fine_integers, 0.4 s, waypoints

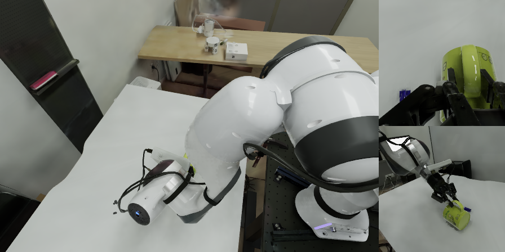R 500 -50 102, -10 -81 -58, -99 12 -1, 28. Camera 373 317 830, 17 -60 -78, -96 -27 0
50007,-5049,10196,15300,-17399,7920,2816

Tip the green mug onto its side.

48475,-5515,10925,17765,-19947,5102,2788
